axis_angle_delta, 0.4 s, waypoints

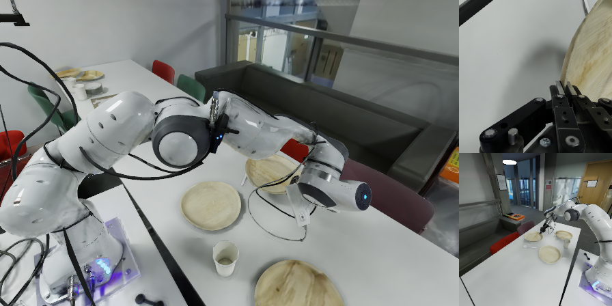R 664 -201 82, 16 70 -70, 11 69 72, 6. Camera 100 -527 747, 49 62 -62, 80 -61 2

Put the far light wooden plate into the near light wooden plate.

position: -11.2 4.2 0.9; rotation: -0.05 -0.03 1.00 26.6; gripper: 0.0
